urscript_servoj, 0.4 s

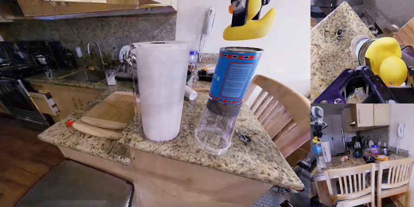R joints 9 0 15 -88 12 79 26, 442 254 313, -24 11 -97, 5 99 10, 45. Camera 328 543 303, 70 -49 -53, -58 -81 -2
servoj([0.1497, -0.0043, 0.2570, -1.5336, 0.2049, 1.3774, 0.4536])
rq_move(126)

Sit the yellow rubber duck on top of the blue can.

servoj([0.1491, -0.0427, 0.2565, -1.6207, 0.2107, 1.4568, 0.4662])
rq_move(239)
